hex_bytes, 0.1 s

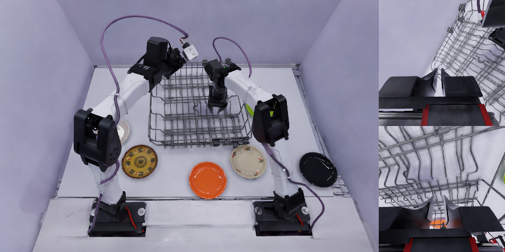R 124 802 551, -1 98 18, 99 4 -13, 26. L -62 607 642, 41 47 78, 56 55 -62, 11. Camera 858, 1 86 50, 100 -1 0

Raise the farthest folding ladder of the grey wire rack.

7FB7FE81180980B800B1276183B9347B47A78C0DE4
